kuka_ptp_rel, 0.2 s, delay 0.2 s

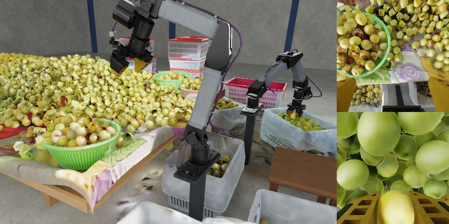R joints -117 147 94 -39 0 -8, -196 -735 231, 1 2 -100, -95 33 0, 31. L joints 14 77 98 -84 6 12, 271 396 670, 47 0 -88, 0 -100 0, 93. Camera -302 1019 823, 51 -79 -34, -84 -54 0

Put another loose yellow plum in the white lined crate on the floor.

R: PTP_REL {A1 -0.01, A2 -0.01, A3 -0.01, A4 0.08, A5 -0.04, A6 0.06}
R: GRIP(27.4)
